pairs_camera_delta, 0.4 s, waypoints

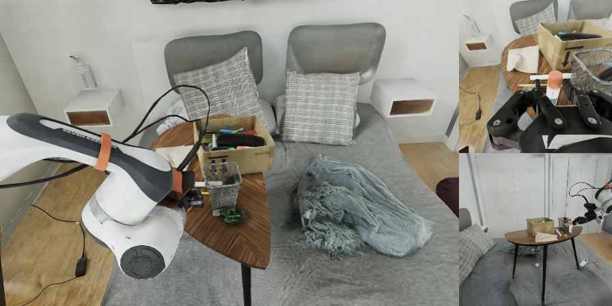R -129 95 837, 3 -24 97, 100 3 -2, 45. Camera 652, 0 -82 -58

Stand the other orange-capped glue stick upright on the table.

position x=+2 y=-17 z=-16 rotation rx=-0.3 ry=+0.0 rz=-0.6 grip=-1
